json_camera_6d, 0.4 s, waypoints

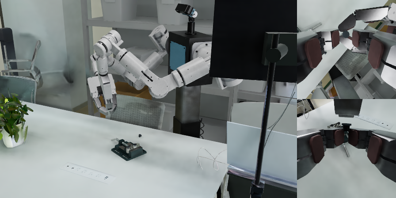R -228 82 1865, 28 77 -57, -96 22 -18, 16. L -232 40 1841, -1 61 79, -28 -76 58, 38. Camera 885, 0 -94 -34
{"right": {"position": [-0.228, 0.082, 1.865], "rotation": [0.015, -0.597, -0.802, -0.960, 0.217, -0.179], "gripper": 0.016}, "left": {"position": [-0.232, 0.040, 1.841], "rotation": [-0.959, 0.215, -0.183, -0.282, -0.764, 0.581], "gripper": 0.038}}

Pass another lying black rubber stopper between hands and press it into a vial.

{"right": {"position": [-0.228, 0.082, 1.865], "rotation": [0.015, -0.597, -0.802, -0.960, 0.217, -0.179], "gripper": 0.015}, "left": {"position": [-0.231, 0.043, 1.848], "rotation": [-0.959, 0.215, -0.183, -0.282, -0.761, 0.584], "gripper": 0.038}}
